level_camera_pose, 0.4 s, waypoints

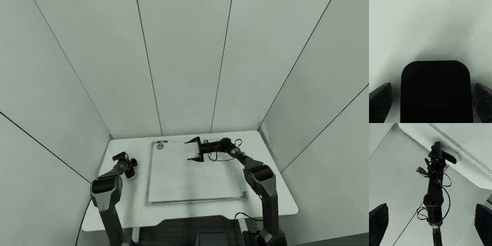R 8 766 481, -95 31 3, 16 57 -80, 88. L -408 941 474, -29 87 39, 83 2 56, 82. Camera 958, -1 74 68, 100 2 0
R502692370405531503516557420088 L398735368471587539583502556082

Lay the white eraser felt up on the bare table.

L398729369471587540582501557082
